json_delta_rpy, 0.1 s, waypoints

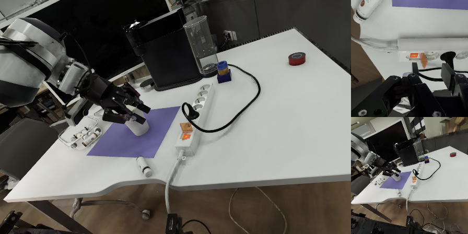R 432 -138 131, 4 -61 -80, 99 -7 9, 39. Camera 48 -428 376, 75 39 -53, 20 -90 -38

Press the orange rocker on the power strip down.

{"arm": {"position": {"x": -6.2, "y": -39.3, "z": -19.3}, "rotation": {"roll": 1.2, "pitch": -1.8, "yaw": 2.1}}}
